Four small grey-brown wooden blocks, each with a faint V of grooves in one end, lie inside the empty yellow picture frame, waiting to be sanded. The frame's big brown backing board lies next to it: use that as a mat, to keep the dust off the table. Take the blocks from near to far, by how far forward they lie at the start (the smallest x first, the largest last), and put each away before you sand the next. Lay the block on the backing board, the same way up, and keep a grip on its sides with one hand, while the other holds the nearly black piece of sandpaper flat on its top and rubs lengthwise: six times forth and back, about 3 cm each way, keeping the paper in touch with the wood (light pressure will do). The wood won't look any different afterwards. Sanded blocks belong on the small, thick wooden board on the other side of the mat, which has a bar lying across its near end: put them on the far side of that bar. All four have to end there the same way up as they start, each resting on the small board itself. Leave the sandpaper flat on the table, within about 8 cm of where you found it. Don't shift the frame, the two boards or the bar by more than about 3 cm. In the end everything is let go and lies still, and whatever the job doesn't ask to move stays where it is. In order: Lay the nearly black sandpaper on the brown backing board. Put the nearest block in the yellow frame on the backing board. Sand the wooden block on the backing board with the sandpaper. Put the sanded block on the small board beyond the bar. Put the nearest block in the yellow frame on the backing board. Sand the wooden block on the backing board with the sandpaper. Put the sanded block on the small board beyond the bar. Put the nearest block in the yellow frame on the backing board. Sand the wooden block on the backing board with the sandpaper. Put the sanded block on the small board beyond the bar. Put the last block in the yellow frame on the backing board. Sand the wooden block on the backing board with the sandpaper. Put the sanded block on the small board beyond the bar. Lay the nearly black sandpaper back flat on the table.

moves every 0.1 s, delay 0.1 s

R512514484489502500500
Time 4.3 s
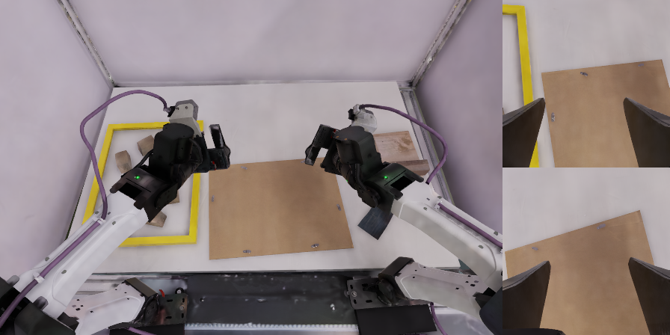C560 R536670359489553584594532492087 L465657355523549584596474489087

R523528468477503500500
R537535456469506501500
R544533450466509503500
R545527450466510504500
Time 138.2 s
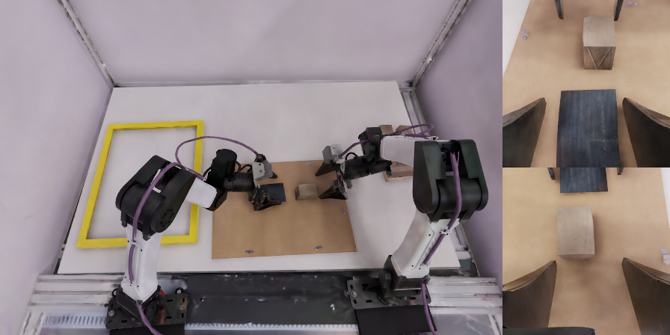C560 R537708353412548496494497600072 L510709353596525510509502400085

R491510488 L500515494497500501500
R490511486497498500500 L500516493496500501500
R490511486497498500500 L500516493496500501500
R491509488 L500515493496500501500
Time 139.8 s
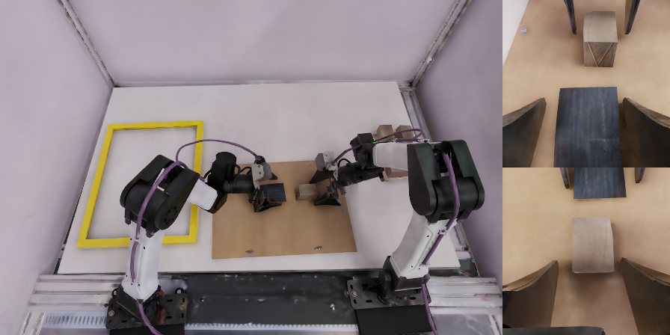C560 R533711349412548493492501600069 L510711353597524510510501401085

R500500500500500500460 L499509498497500502489
R500500500500500500460 L500509500497501502489
R500500500500500500460 L499509500498500502483
R500501500500500500462 L499508502498499503490
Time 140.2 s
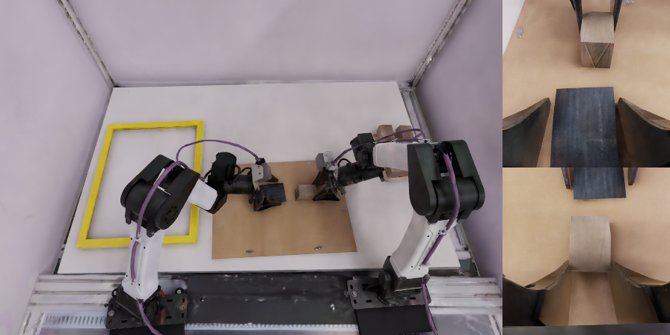C560 R533711349412548493492500600038 L510711352597523508508501400073

R500501500500500500462 L499508503498498503484
R500501500500500500462 L498508503498498503490
L498508503497498504460
L498509502497498504460
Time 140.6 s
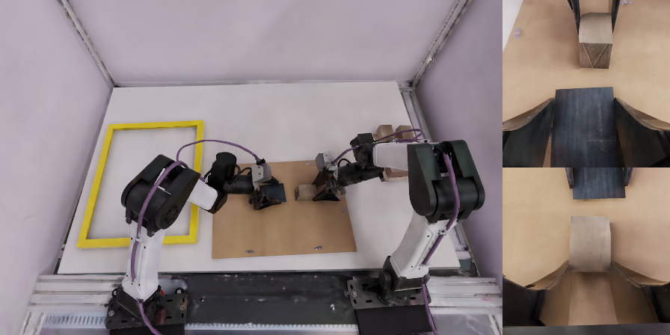C560 R533711349412548493492500600039 L510711352597523507507501400065

L499503503496498504460
L501496504495497505490
R502502500 L503488507496497505490
R503504500 L505480508496496504490
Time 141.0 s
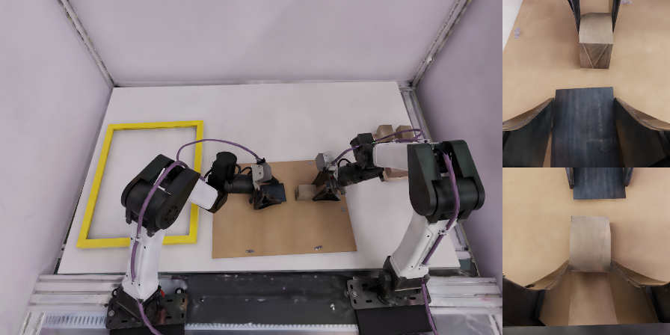C560 R533711349412548493492500600039 L510711352597523507507500400065

R503504500 L508473503497496503490
R503504501 L509469500499496502490
R503504501 L510465498501496500490
R503504501 L510465499502498498490
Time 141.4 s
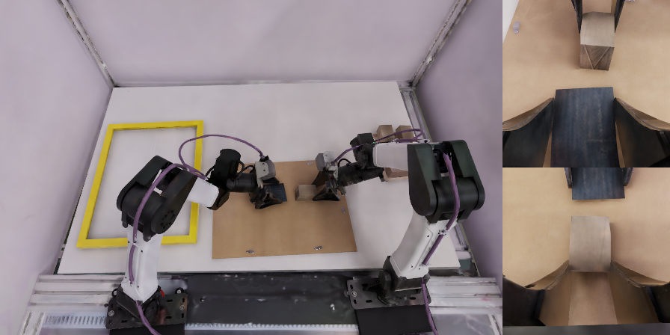C560 R533711349412548493492500600039 L511710351595530509510496401065

R502504501 L510463499504499496490
R502504501 L510461500505500495490
R502504501 L510460500507500494490
R502504500 L511458500507500494490
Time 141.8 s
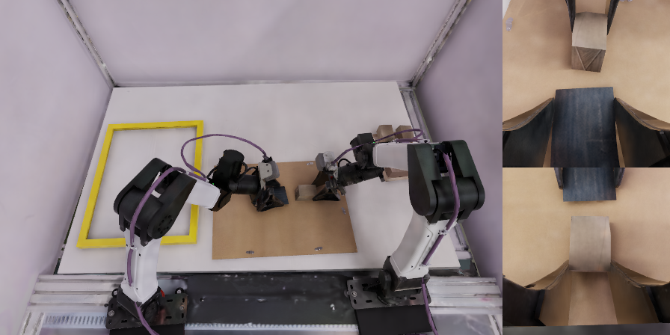C560 R533711349412548493492500600039 L512710348594533508511493401065

R501504499 L511458500508500493490
R501504499 L511457501508500493490
R501503499 L511457501508501493490
R501503499 L510458503508500493490
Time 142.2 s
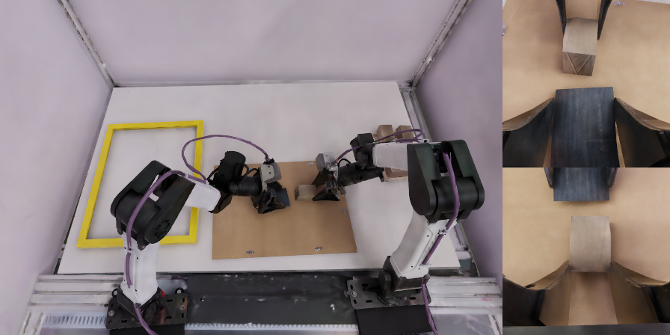C560 R533711349412547493491499600039 L513708346594533508511493401065

R501503499 L509460505508500493490
R502503500 L508463505507500493490
R502503500 L508465506507500493490
R502503500 L508465506507500493490
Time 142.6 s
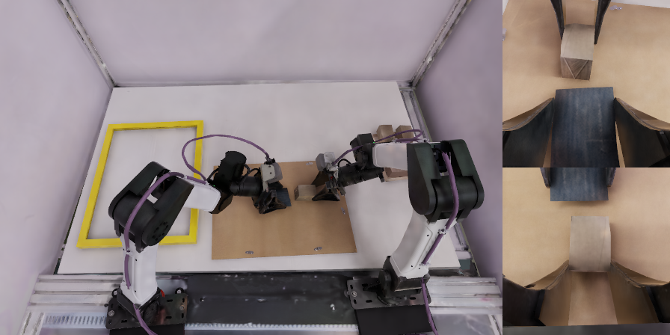C560 R533711349412546493491499600039 L513707346594533508511494401065

R502503500 L508464506507500493490
R502503500 L508466506507500493490
R502503500 L507473506506500494490
R502503500 L505484505505500496490
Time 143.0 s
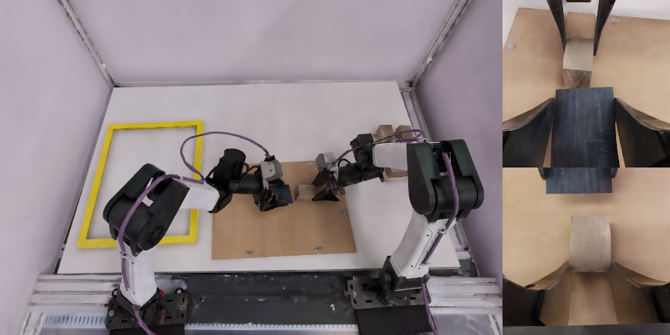C560 R533711349412546493491499600039 L514701346595529509511497401065

R502503500 L503494503
R502503500 L502498502
R502503500 L501499502
R502503500
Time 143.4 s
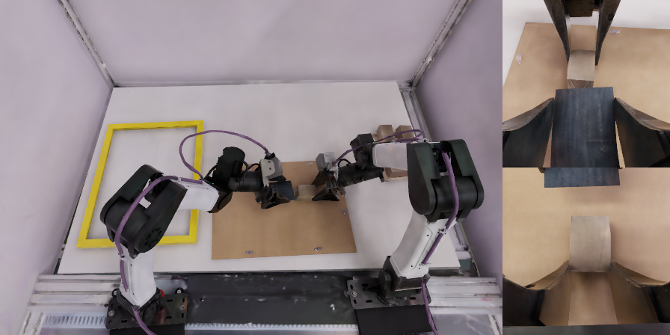C560 R533711349412546493491499600039 L515698347596526510511499401065

R502503500
R502503500
R502503500
R502503500
R502503500
R502503500 L500502500
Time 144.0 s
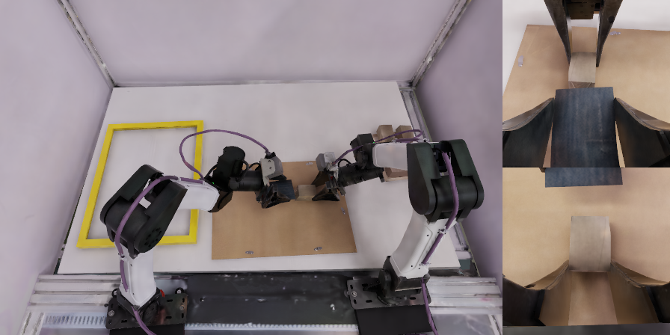C560 R533711349412546493491499600039 L515698347596526510511500401065

R502503500 L499502500
R502503500 L514501503499499501490
R502503500 L529501506498498501490
R502503500 L535504507498497501490
R502503500 L536518502496498502490
R502503500 L532530499495499503490
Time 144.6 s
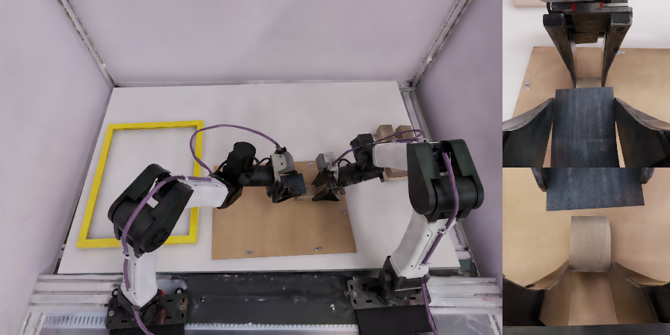C560 R533711349412546493491499600039 L524693350597523511510504401065

R502503500 L522533500496499503490
R502503500 L515528500
R502503500 L507523500
R502503500 L504521502
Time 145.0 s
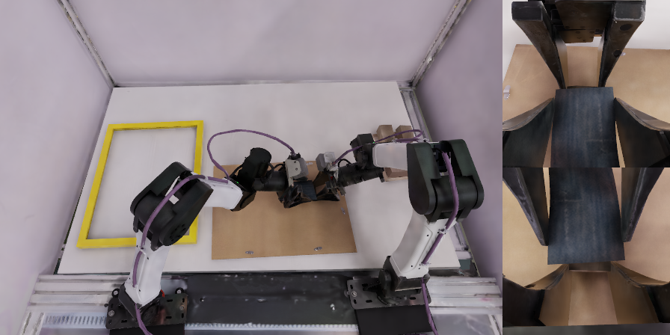C560 R533711349412546493491499600039 L531702349596526509510500400065

R502503500 L491518500500501499490
R501503500 L477517497500502500490
R501503499 L463518496498501502490
R501503499 L453520495497500503490
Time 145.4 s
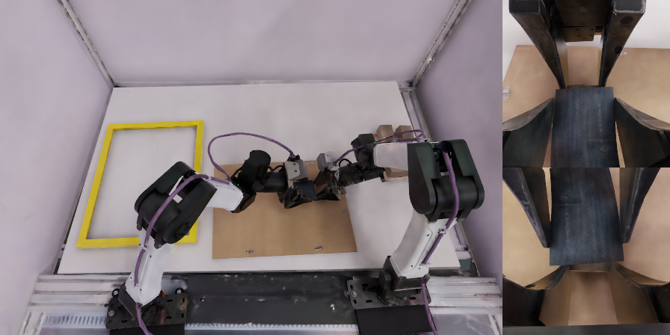C560 R533711349411546493492499600038 L531702349597523509509503400065

R502503500 L474520495494497505490
R503503499499500497490 L499522495493495506490
R503503499499500497490 L510523494493496506490
R503503499499500497490 L521522494494498505490
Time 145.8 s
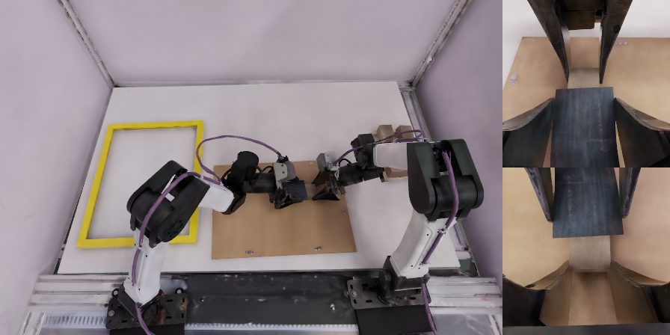C560 R533711349411545493492499600038 L526703349597522511511504401065

R502502499 L528521493495501505490
R501502499 L506520495495502504490
R501502498 L481521495495503504490
R499502498 L475521493495503504490
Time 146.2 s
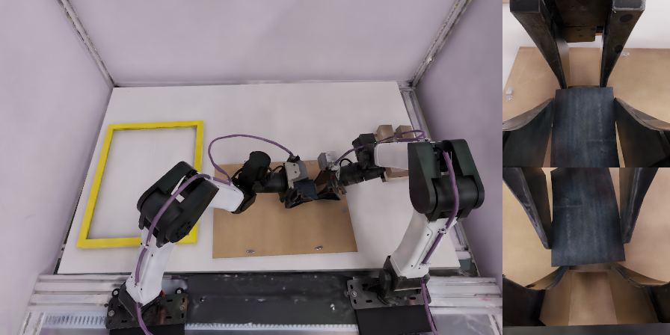C560 R534711350411546494493499600038 L532703350597522511510505401065

R499502498 L464523491494502504490
R500502498 L454524494493498506490
R501502498 L473525494492496507490
R501502499 L497525495491494508490
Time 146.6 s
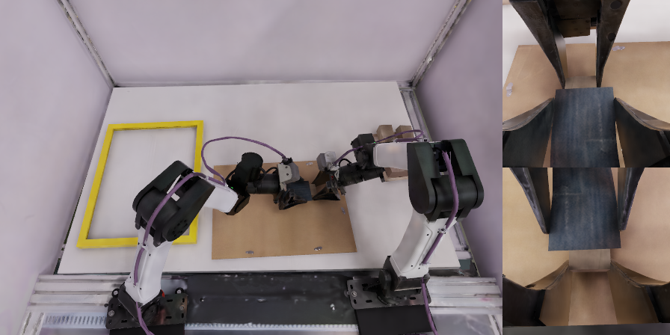C560 R533711349411545493492499600038 L527703349598520508507506400065

R502502499 L508525494491495508490
R502502499 L519523495492497507490
R502502499 L527524493493500506490
R502502499 L506525495494502505490
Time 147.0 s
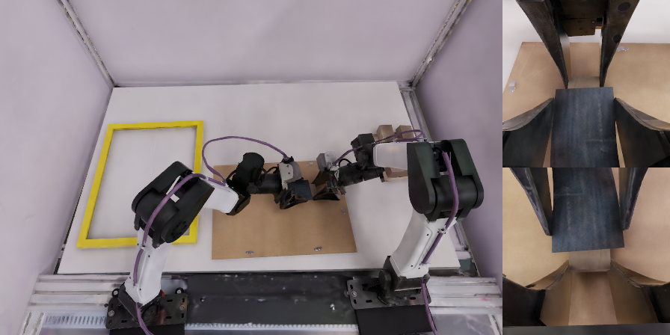C560 R533711349411546493492499600038 L531703349597521511510505401065

R501502499 L480526494495503504490
R499501498 L474525493495502504490
R499501498 L464526491494501505490
R500502498 L454527494492498507490
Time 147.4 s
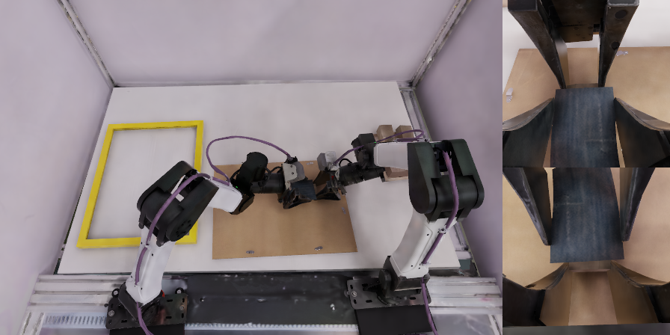C560 R534711350411546493492499600038 L531703349598519509508506400065

R501502499 L472530494491496508490
R501502499 L495530494490494509490
R502502499 L506531493490495508490
R502502499 L517529494491496508490
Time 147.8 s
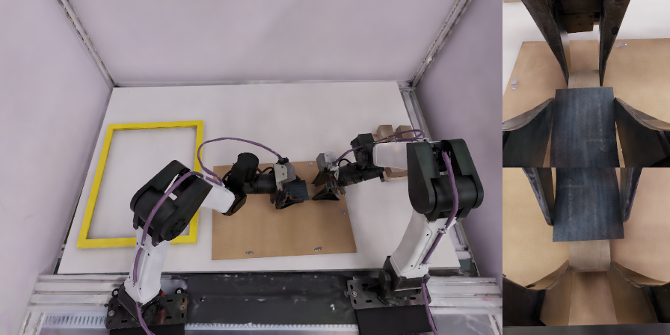C560 R533711349411546493491499600038 L526703349598519510509506401065

R501501499 L527528492492500507490
R501502499 L507529492493502506490
R500501498 L482530491493504506490
R498501498 L474529489493503506490
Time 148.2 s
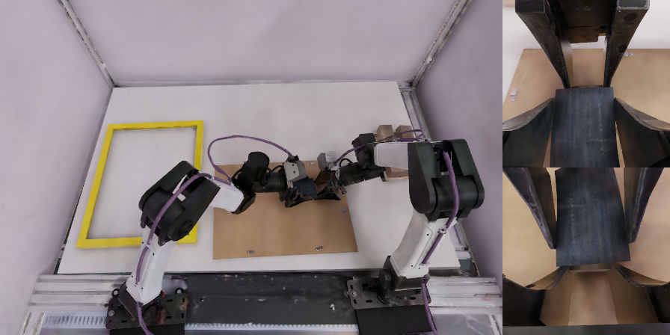C560 R534711350412547494492499600038 L532703351597520511510506401065

R498501498 L463530488492502506490
R499501498 L452531490491499508490
L470531490490497509490
R502501500 L494531491489495510490
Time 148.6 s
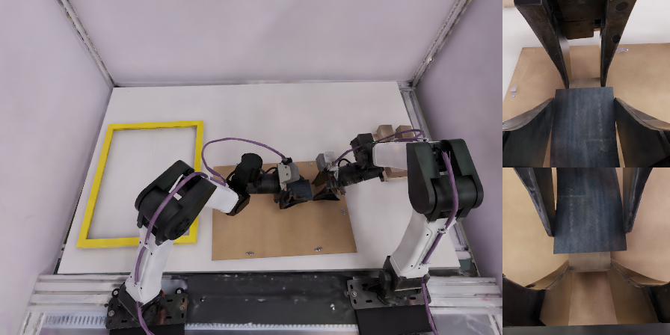C560 R533711349412546492491499600038 L527703350598518510509507401065

R502501500 L505533491489496509490
R502501500 L517531491491497509490
L527531490492500508490
L508529489493503507490
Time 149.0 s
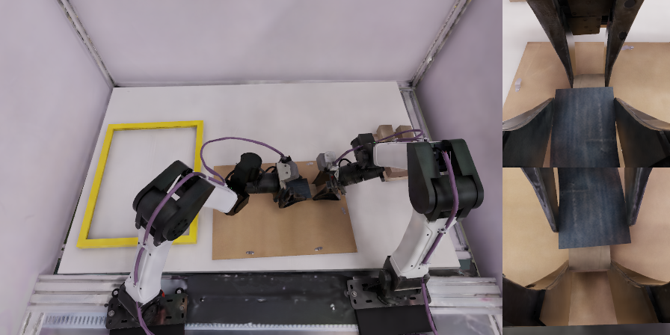C560 R534711349412547493492499600038 L529703351597520513512506401065

L482530489493504506490
R497500498 L473530488493503506490
R497500498 L462531487492502507490
L452532489490500508490
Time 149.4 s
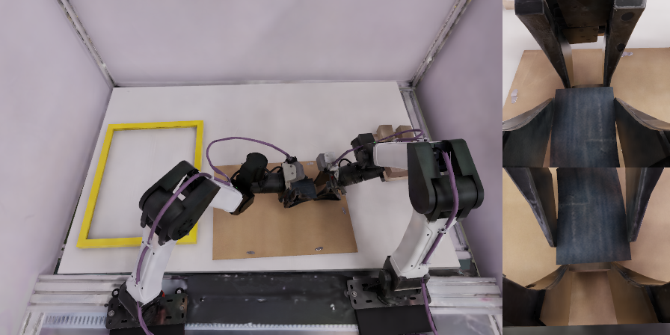C560 R534712349412547493491499600038 L531703350598518510509508401065

L470533490489497509490
R502500500 L494532490488496510490
R503500500 L505532490489496510490
L517530491490498509490
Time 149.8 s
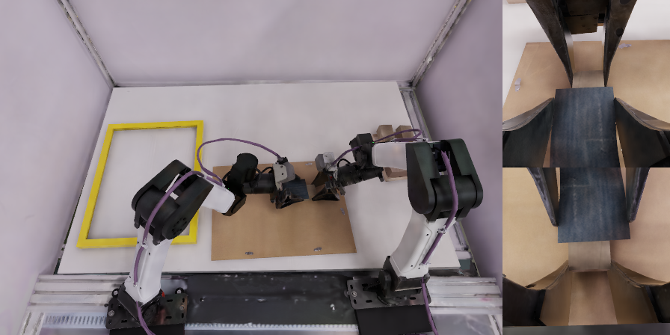C560 R533712349412547493491499600038 L526703351598519512511506401065

L527528489491500508490
L507527489492503507490
R499500498 L481528489493504506490
R497500498 L472528489493503506490
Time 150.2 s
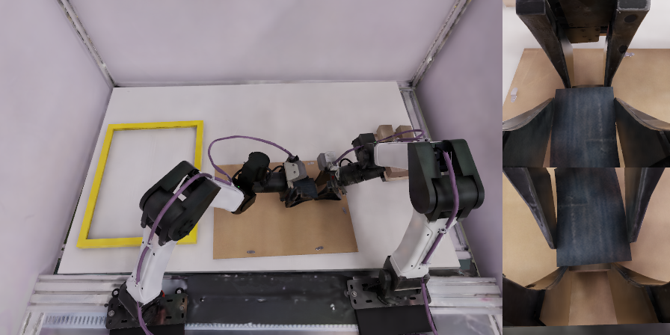C560 R534712350412547494492499600038 L532703351597520512511506401065

R497500498 L462530487492502507490
R498500498 L451532489491499508490
L470532490490497509490
L495532490489496509490
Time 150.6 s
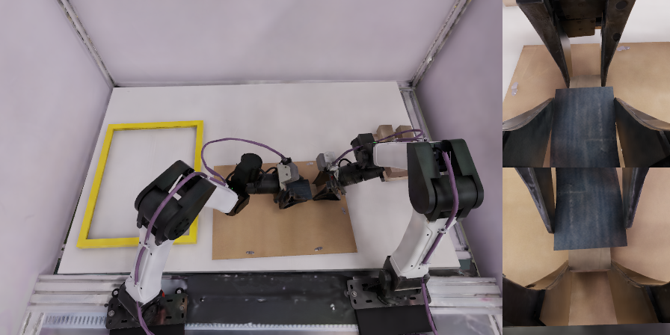C560 R534712349412547493492499600038 L527703350598518510509507401065

L506533490489496509490
L517531491490498508490
L528532489492501508490
L508531489492503507490
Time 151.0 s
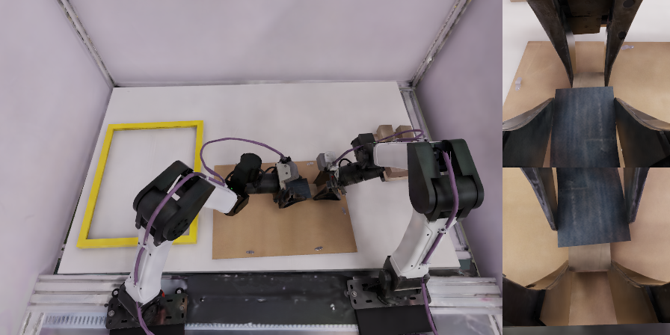C560 R534712350412547493492499600038 L529703351597519513512507401065

R498500498 L485529488492504507490
R497500498 L472529487492503507490
R497500498 L465529486491503507490
R497500498 L461530487491501508490
